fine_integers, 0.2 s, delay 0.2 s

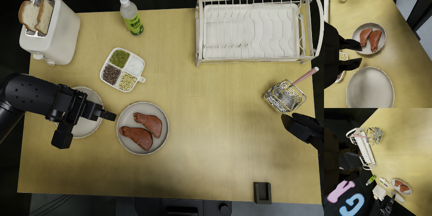R 348 -289 270, 62 44 -64, -10 86 49, 41. L 362 269 89, -8 -23 -97, 33 91 -24, 27. Camera 300 1 854, 12 9 -99, 1 -100 -9
34752,-28882,26957,1015,23664,6753,4059,36225,26900,8934,-5311,-30371,3676,2670

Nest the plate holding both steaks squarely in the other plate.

34753,-28876,26961,1026,23659,6762,4134,35445,25726,4742,-5315,-30279,3712,2802
